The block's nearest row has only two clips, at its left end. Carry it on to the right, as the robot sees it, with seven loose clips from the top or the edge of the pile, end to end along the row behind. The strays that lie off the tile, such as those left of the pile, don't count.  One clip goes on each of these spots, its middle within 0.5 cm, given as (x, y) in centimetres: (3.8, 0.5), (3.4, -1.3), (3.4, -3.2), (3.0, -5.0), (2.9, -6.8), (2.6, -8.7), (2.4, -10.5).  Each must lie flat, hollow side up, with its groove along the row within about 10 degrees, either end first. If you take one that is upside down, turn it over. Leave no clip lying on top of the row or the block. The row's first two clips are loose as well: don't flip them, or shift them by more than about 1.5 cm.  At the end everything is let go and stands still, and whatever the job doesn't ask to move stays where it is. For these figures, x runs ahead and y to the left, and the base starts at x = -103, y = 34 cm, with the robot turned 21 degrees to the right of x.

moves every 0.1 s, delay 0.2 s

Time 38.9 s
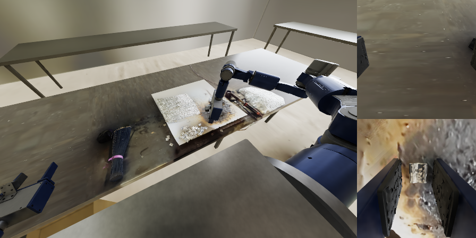C550 R552641368499600500522500597025e620561346 L368615284460535584591502542086e341575179 E475550

R500500500
hold
R500499499
R500498499
hold
R500500500
hold
R500499500500500500495
R500500500500500500495
R501500500500500500489
R501500500500500500489
R500500500500500500492
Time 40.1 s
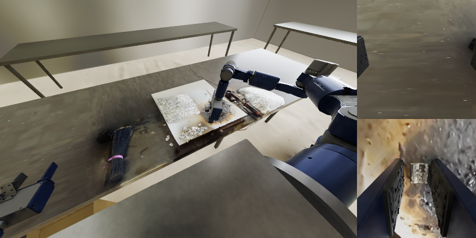C550 R552641367499600500522501597018e620561346 L368615284460535584591502542086e341575179 E475550

R500499500500500500493
R500499500500500500494
R500500500500500500495
R500500500500500500495
